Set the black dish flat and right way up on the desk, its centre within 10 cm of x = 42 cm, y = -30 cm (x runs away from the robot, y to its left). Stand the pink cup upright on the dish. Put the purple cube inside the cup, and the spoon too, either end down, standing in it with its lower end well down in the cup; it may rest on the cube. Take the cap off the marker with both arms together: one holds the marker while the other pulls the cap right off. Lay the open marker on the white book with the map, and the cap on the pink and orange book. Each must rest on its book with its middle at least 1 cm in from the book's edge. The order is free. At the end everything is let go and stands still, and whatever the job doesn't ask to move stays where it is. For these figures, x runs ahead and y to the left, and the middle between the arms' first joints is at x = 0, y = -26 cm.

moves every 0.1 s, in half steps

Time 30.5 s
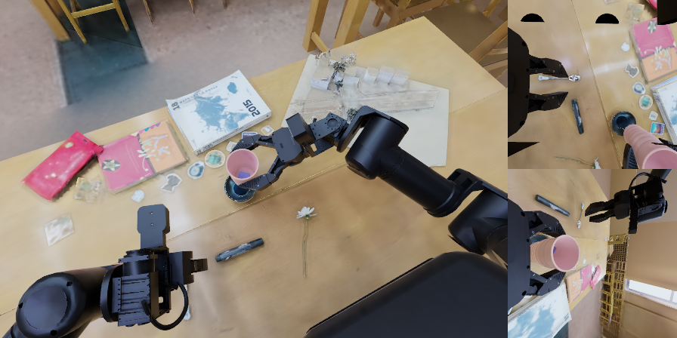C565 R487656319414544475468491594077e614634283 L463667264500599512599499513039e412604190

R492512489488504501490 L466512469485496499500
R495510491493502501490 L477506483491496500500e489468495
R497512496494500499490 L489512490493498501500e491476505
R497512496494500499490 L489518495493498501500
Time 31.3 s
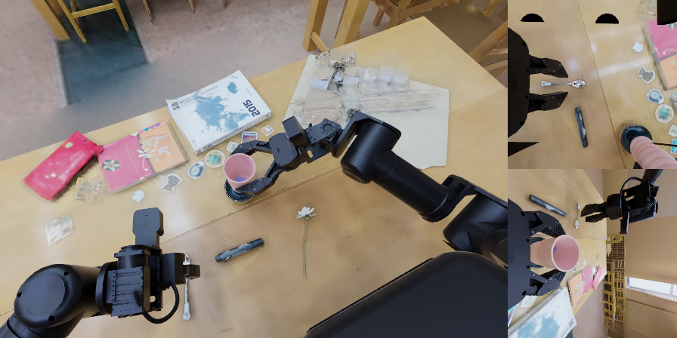C565 R485659318413541474470498595077e612636282 L459674261500600503599499514039e411601190

R500510496496500500490 L496514494494498499500e493482510
R500510496 L490512498
R500506496 L493506497
R500504496
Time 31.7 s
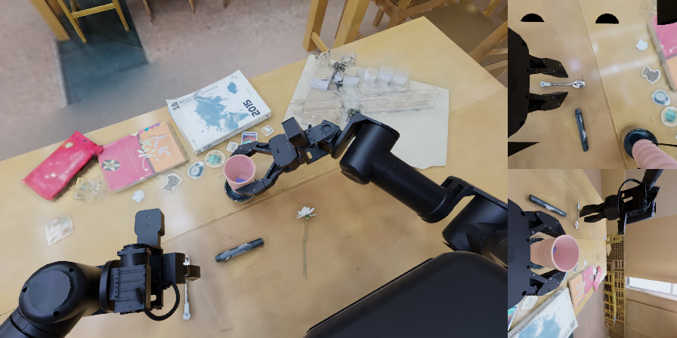C565 R485660318413541473470499595077e612637281 L459676260500600501599500515039e411600191

R499502497
R499502497
hold
hold
hold
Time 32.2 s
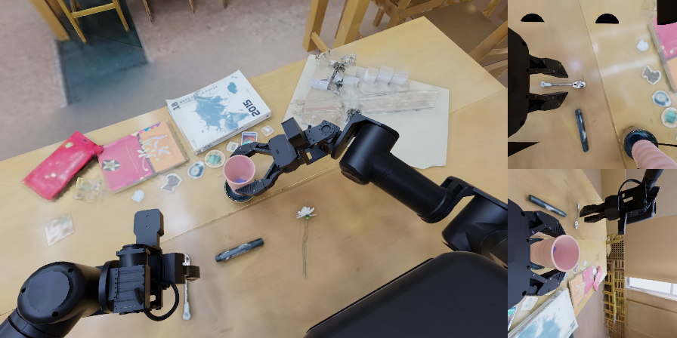C565 R485660317413541473470499595077e612637281 L458676260500600501599500515039e411600191

hold
R501508498 L500510500
R503514499 L500522500
R502518501 L501536498
R502520501 L501546498
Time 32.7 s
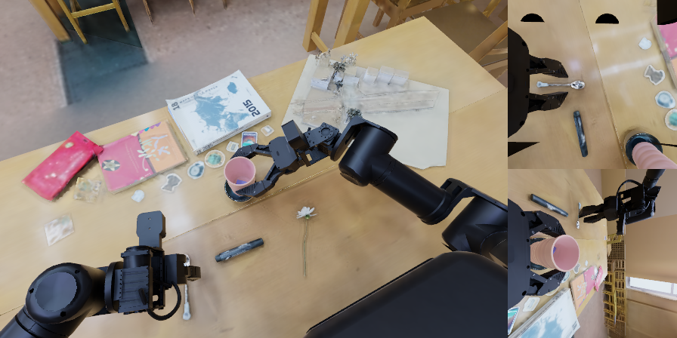C565 R485663318413541473470499595077e612637280 L458680260500600501599500515039e411601191

R500518500 L501538498
R501514498 L502528496
R500506500 L500514500498500499467e498494508
L501506498498500499467e497492507
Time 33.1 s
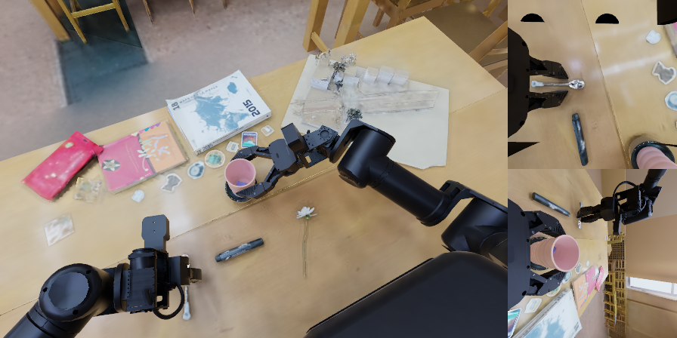C565 R485665318413541473470499595077e612638280 L458685260501600500599499515023e412602192

L496500503499498502475
L498500499500498500491
hold
hold
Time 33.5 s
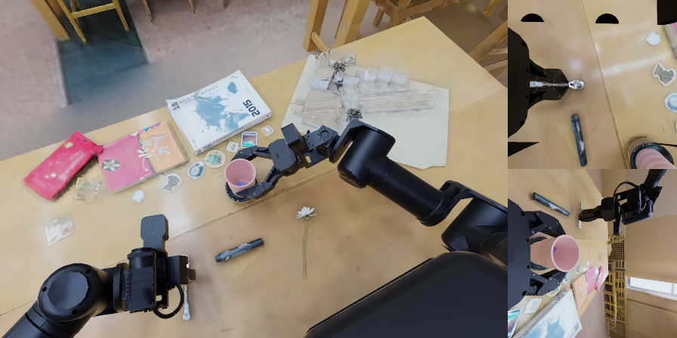C565 R485665318413541473470499595077e612638280 L458685260500600500599500516007e411601192

hold
L499480502
L501458503
L499436506509504500493
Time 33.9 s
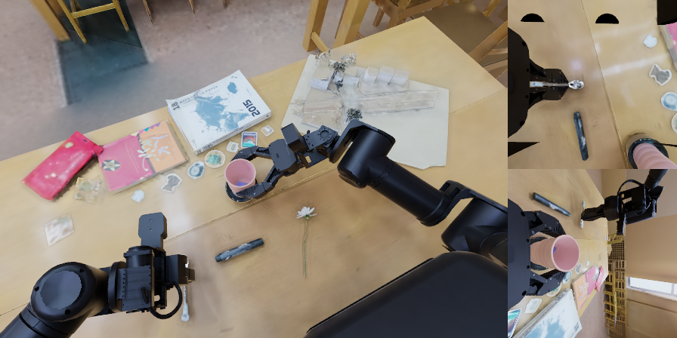C565 R485665317413541473470499595077e612638280 L458680259501600500599499515007e411599191

L499428506518506500493
L500424504521506499494
L504424511521506499494
L507426519521506499494
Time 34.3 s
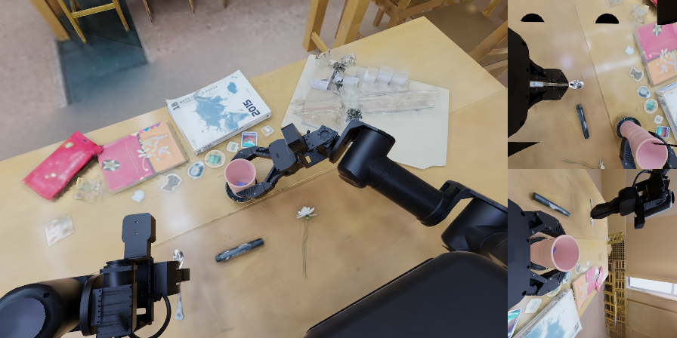C565 R485665317413541473470499595077e612638280 L459665261502599514599497511006e409592184

L510426522521506497494
L515432529523508498494
L519438540525508498494
L517452534521506499494
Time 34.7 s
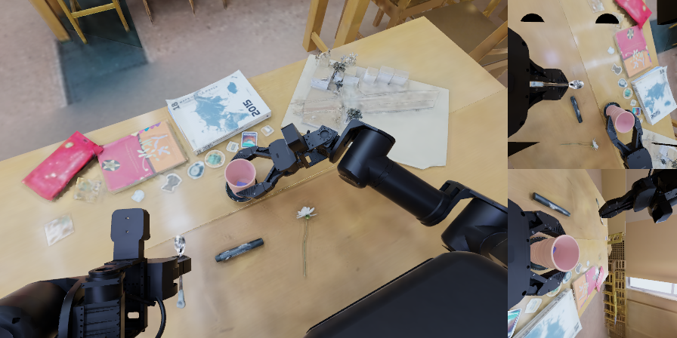C565 R485665318413541473470499595077e612638280 L462653267505596529600493505006e409588181

L517458539523506498494
L524460547528508498494
L529464551530510497494
L531468552530510497494
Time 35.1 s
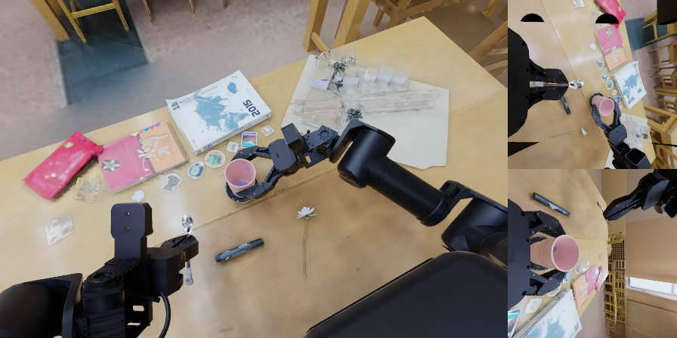C565 R485665318413541473470499595077e611638280 L467645277509588547600491497006e409587180

L531472552529508496494
L533474553529510496494
L535476552529510496494
L535474552529510496494
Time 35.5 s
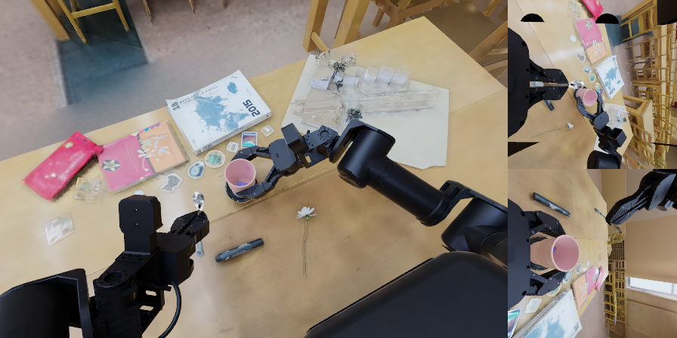C565 R485665318413541473470499595077e611638280 L473639289515575564599491488006e409588181

L536476550529510494494
L534478549529510494494
L535480547527510495494
L536480550527510495494
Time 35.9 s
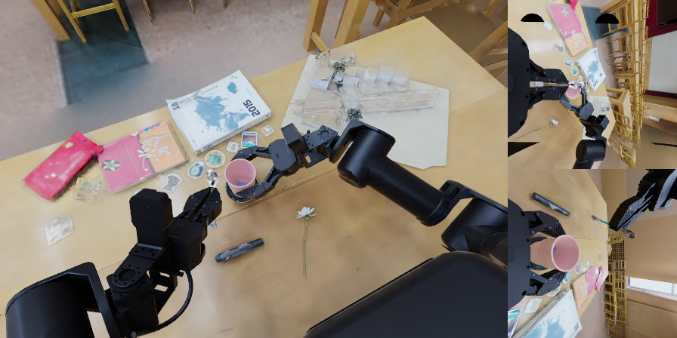C565 R485665318413541473470499595077e611638280 L480634300522559578597492479006e410593183

L533480551529510496494
L532482550527510495494
L533482551527508495494
L531482552527508495494
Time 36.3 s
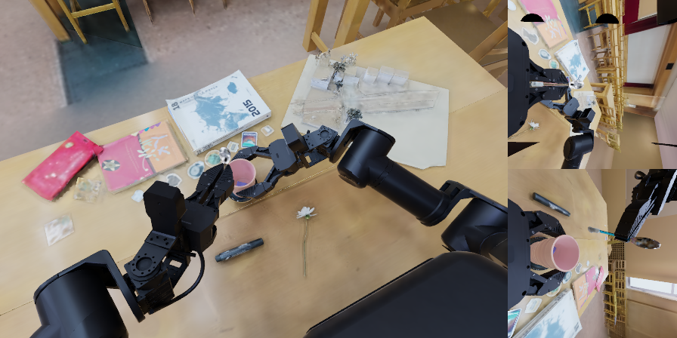C565 R485665318413541473470499595077e611638280 L487628311529540587595495470006e411600188

L520494527515506496494
L513502528512504497494e512536512
L518500537517506497494
L516502536518504495494
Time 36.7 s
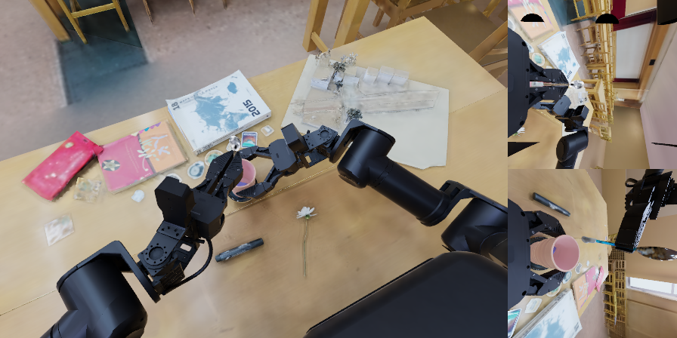C565 R485665318413541473470499595077e611638280 L491627318534528590594497466006e414607192

L506504520510502498494
L507510514505502498494
L507506519507504499494
L508510517508504497494
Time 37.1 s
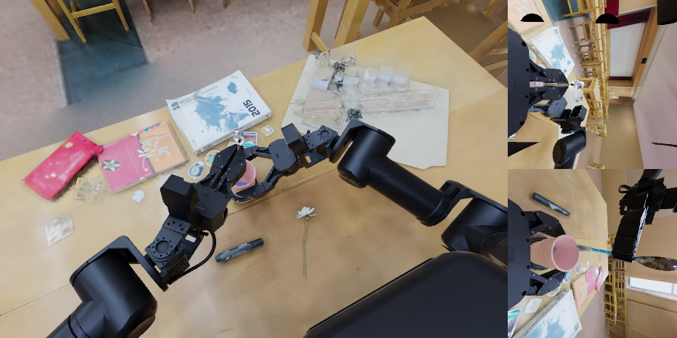C565 R485665318413541473470499595077e611638280 L493627322536522591593499463006e415611195

L504508515507502499494
L505510513505502498494
L505506513505502498494
L505508513505502498494
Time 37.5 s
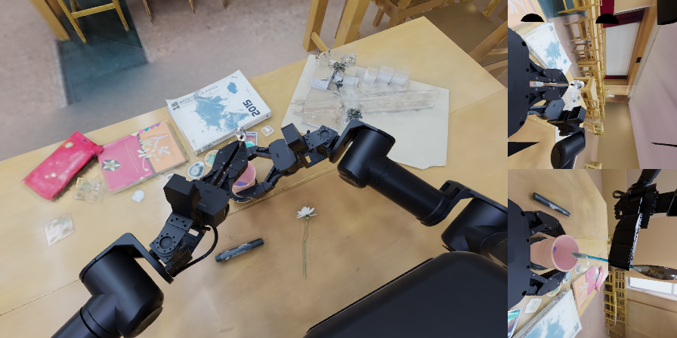C565 R485665318413541473470499595077e611638280 L494628325538517591592500462006e417614196

L504506511504502500494
L502506505
hold
hold
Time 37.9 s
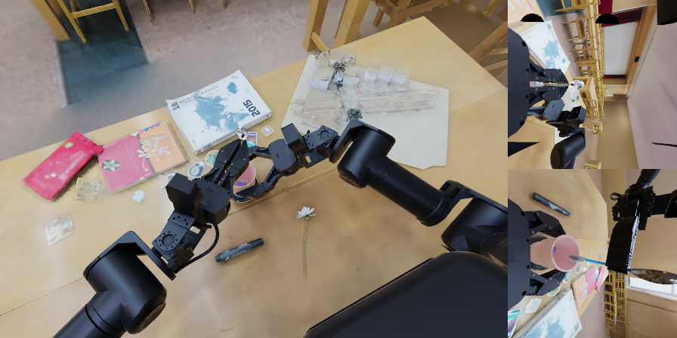C565 R485665318413541473470499595077e611638280 L494629326538516591592500461006e418616197

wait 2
L500512500
L500522500
L501544503
L501556503
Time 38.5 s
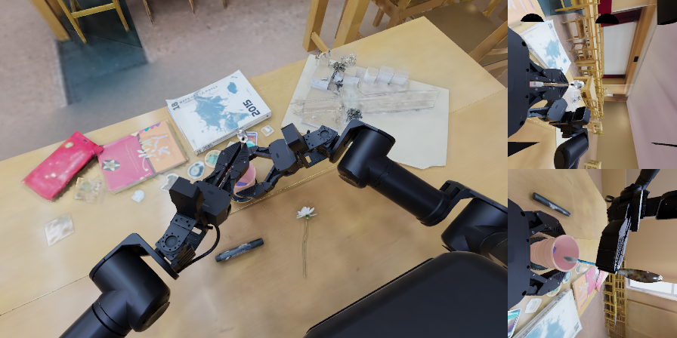C565 R485665318413541473470499595077e611638280 L494634326538515591592501461006e419618197

L499566502
L499566502
L499556502
L500546500
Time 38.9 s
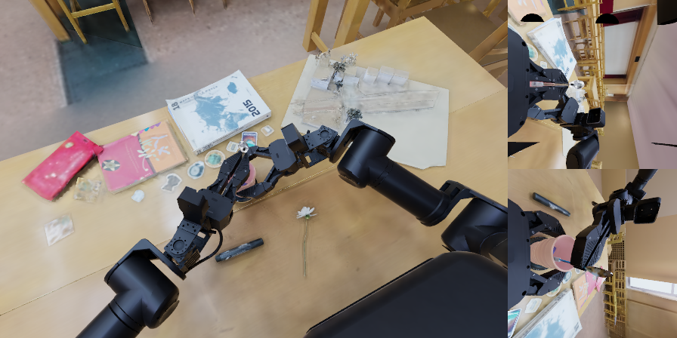C565 R485665318413541473470499595077e611638280 L494645327538516591592500461006e422622197

L500532500e515520496
L500526500e513518495
L496512503501498498528
L496502503500498500528
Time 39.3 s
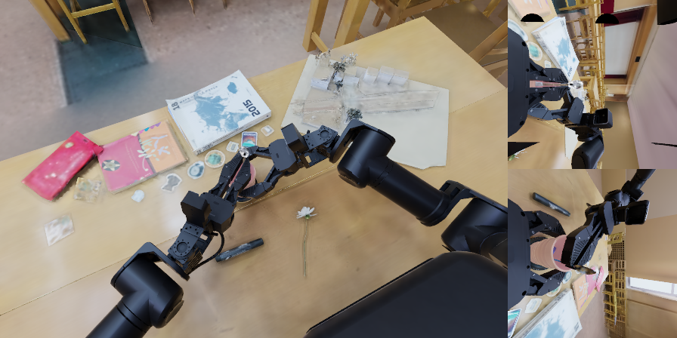C565 R485665318413541473470499595077e611638280 L495650326538516591592500461016e424625197

L497500501500500500524
L497496501500500500510
L494496495
L492494489
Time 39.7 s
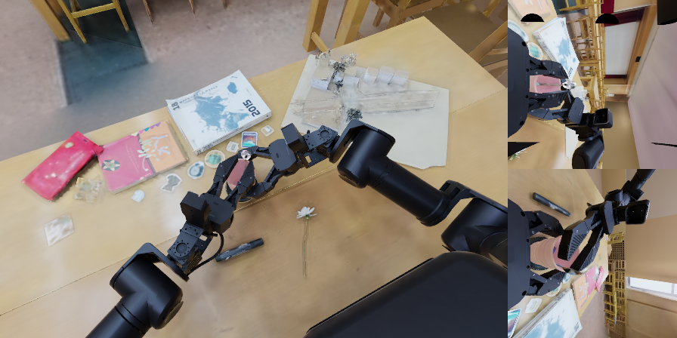C565 R485665318413541473470499595077e611638280 L494649326538516591592500461033e423624196

L490494480
L487492472
L485492466
L485490462
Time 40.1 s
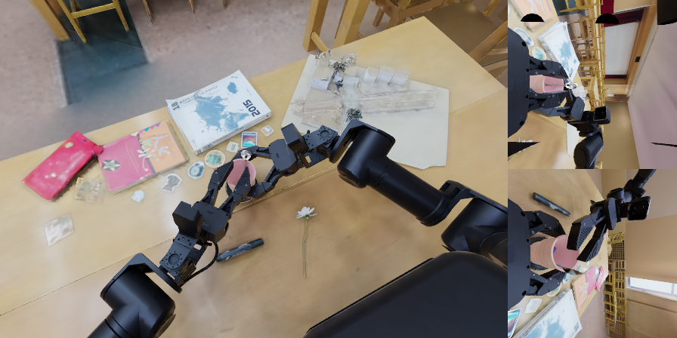C565 R485665318413541473470499595077e611638280 L492648320538516591592500461033e421621191

L485492457
L485492453
R500500500497500501531 L488498450496504503500
R500500500497500501531 L492502447495506506500
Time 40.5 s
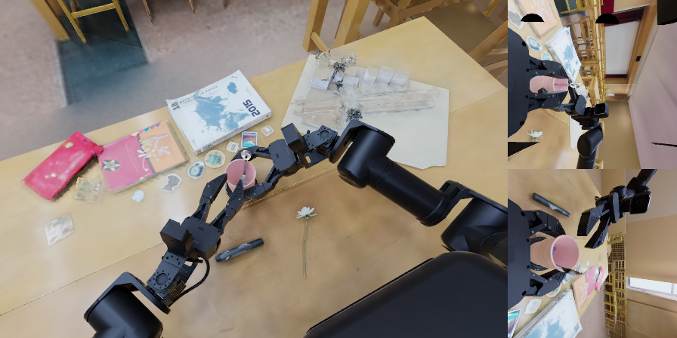C565 R485665317413541472470500595085e611638280 L488647311539518590592501460033e418614183

R500500500500500500528 L497506450488514512500
R502500501500500500515 L502510453483520517500
R512496503 L500506462483520518507
R523492508 L503508466483520518507
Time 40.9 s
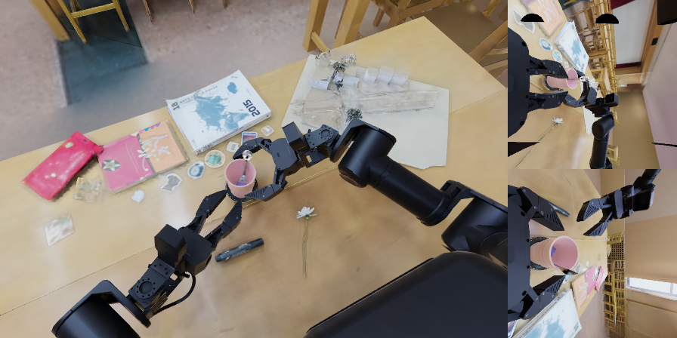C565 R486664318413540472470500595108e612637280 L489650301548534581585505448036e414605179

R541484512 L506510468484520519505
R555478515 L508512468484520519500
R558476518496508498500 L510514469483520517500
R553476518493514497500 L511514472483520517500
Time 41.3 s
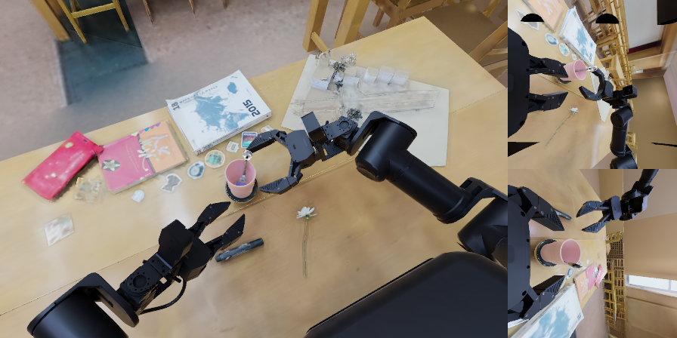C565 R496659321412540475473502596108e619635279 L490655294553550568576508435039e412600180

R543478511488520497500 L511518472484520519500
R536478513484528497500 L514516475484520519500
R535468510479530497500 L514518475484520519500
R539456512481530498500 L514516475484520519500
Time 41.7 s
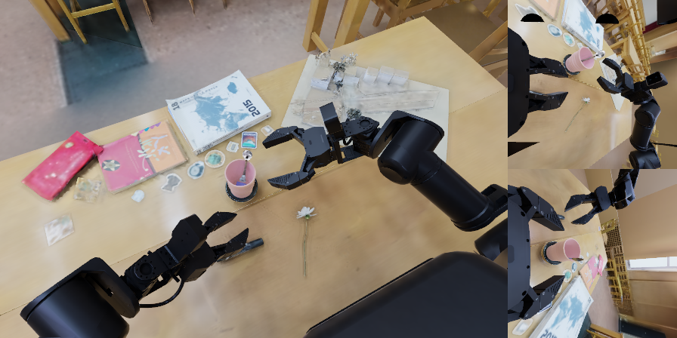C565 R503653324409540487492514599108e625634273 L493660288554565553564509424039e412600185

R533444515484532497500 L513518473484520519500
R529442514482532496500 L515518474483520517500
R523436513483530499500 L515522474483520518500
R519438516483530499500 L513522477484520519500e508524554
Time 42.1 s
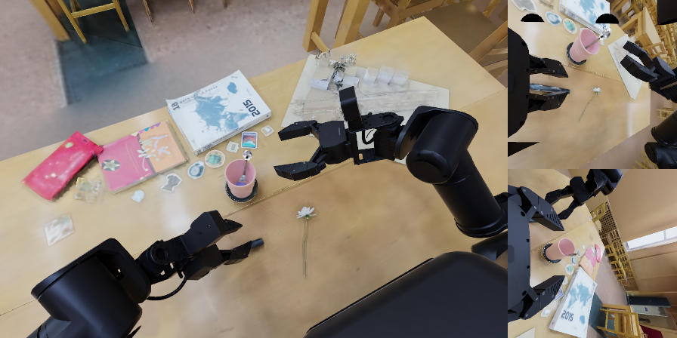C565 R509642327409542503516527595108e622637269 L495665282551578536551506414039e412603194

R510454511491518500500 L511510485490514511500e506518534
R506456511495514502460 L512510493492510507500
R510464511491518500460 L508516493491510509500
R508458511493516501460 L510516493491510509500
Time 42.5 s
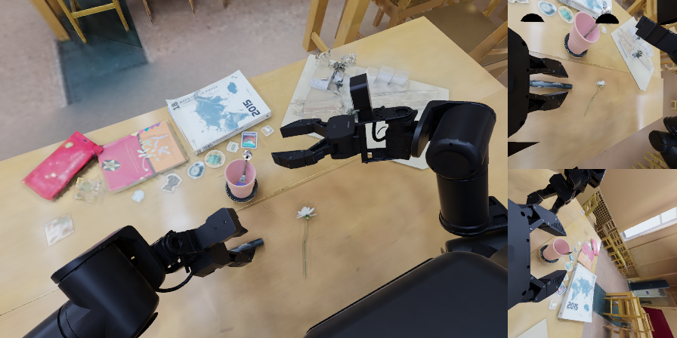C565 R511635329411543511527533590080e613641270 L497668280548584527544503410039e413606201

R505464509493512501460e454510518 L504514495492508507500
R503470508495510502473e484496521 L507514499495506506500
R507480510496510500483 L504516500496504505500
R507486508496508500493 L507514499496504503500
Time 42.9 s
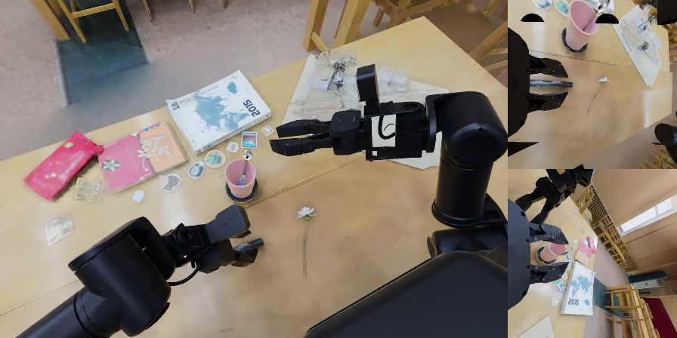C565 R512630330411543516534537587047e608642274 L499670280546586522540502408039e415607207

R506486507496506500500 L504514502496504505500
R506488505496508498500e517488515 L506514501496504505500
R506488505496508498500e528484515 L506514501496504505500
R504496502 L503510499
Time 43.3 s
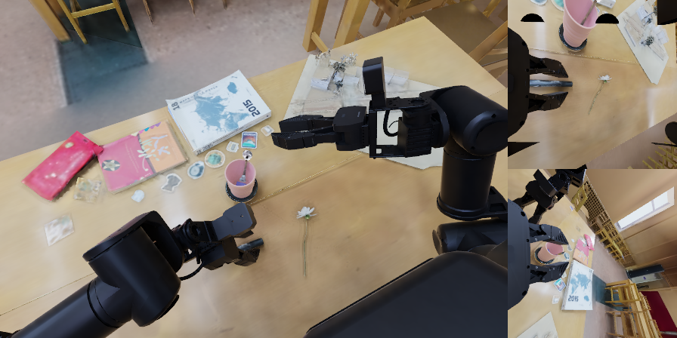C565 R513626331412544520538539584046e610640277 L500673280544588518537501407039e416608211

R503506499 L500504500
R501506498e515494501
R499504497e513494500
R502506496
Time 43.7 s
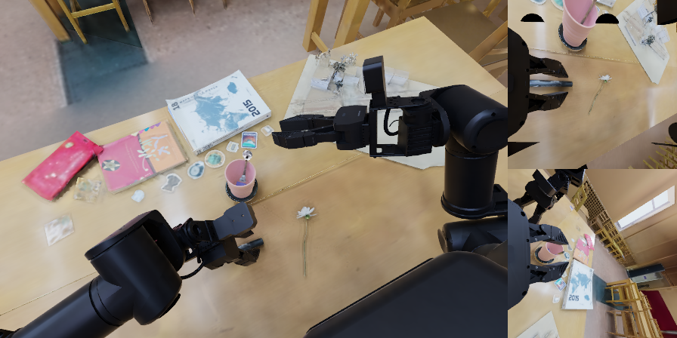C565 R513626332412544520538539584046e612639277 L500673280544588518537500407039e416608211

R500504496
R499504497
hold
hold
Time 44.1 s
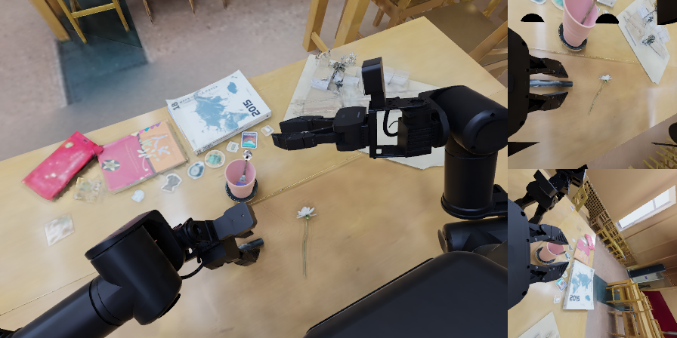C565 R513627331413544519538539584046e612639277 L500673280543588518537500407039e416608212

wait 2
L505512504
L509522509
Re539482503 L519538511
Re551474504 L524548511
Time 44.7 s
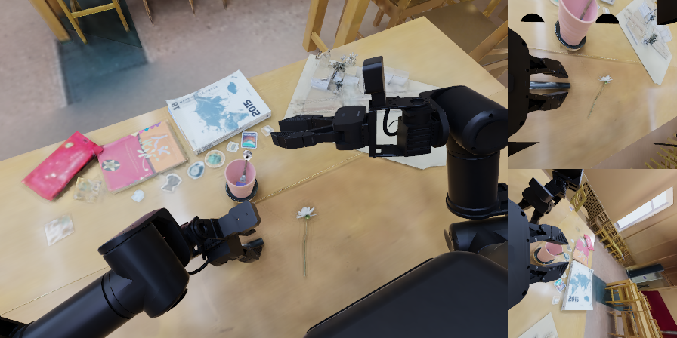C565 R512626331412544520538539584046e615637277 L502678282543588518537501407039e418610214

R504508497 L522540506
L514528502
Re533480505 L508514502500500500461
R499496502e535480505 L503506499498500499461
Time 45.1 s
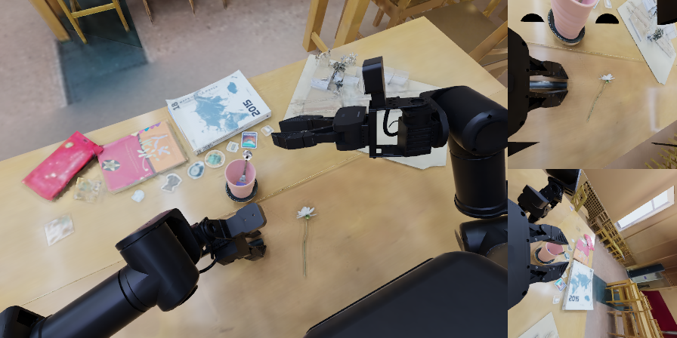C565 R513627331412544519538539584046e619635277 L505683283543588518537500407025e420613215

R503504499 L500500500500500500470
L500500500500500500481
L500500500500500500481
L500500500500500500481
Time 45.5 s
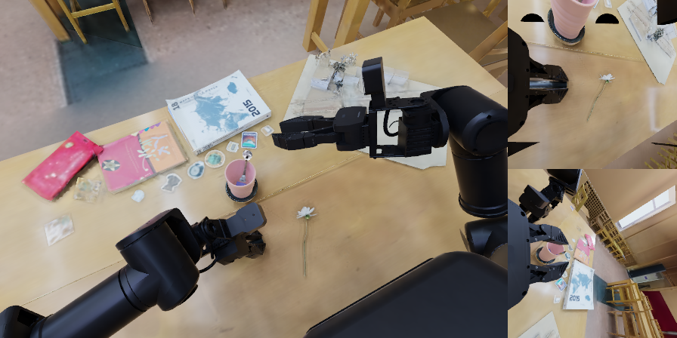C565 R513627331413544519538539584046e621634277 L505683283543588517537500407019e420613216

L500476500
L500454500
Re527480504 L502430505501492494490
Re533478505 L502422505498482490490
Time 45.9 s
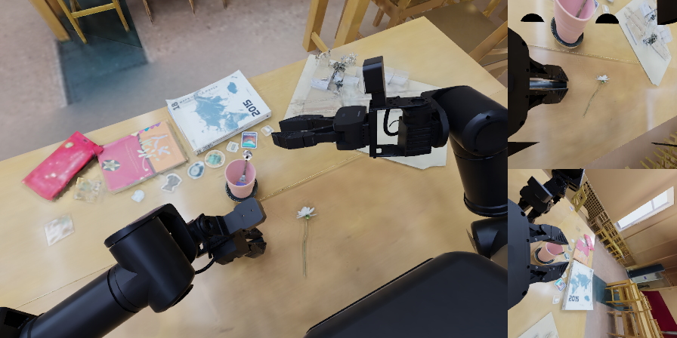C565 R513627331412544519538539584046e623633278 L505674282544588517541497409019e420612216

R503506499 L499420506498478490490
L501444507501486494490
L500444509501486494490
L502434505497480492490
